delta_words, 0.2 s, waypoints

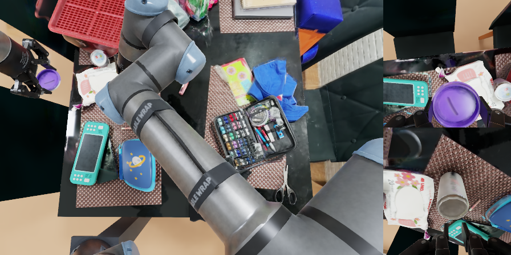R -205 610 227, -40 89 -24, 54 2 -84, 23. L -406 554 229, 0 100 0, 9 0 100, 66. Camera 755, 0 99 17, 100 0 0

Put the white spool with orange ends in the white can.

R right 7 up 25 away 1 tipaway 8 ccw 6 tipright 7 close 1 L right 0 close 40
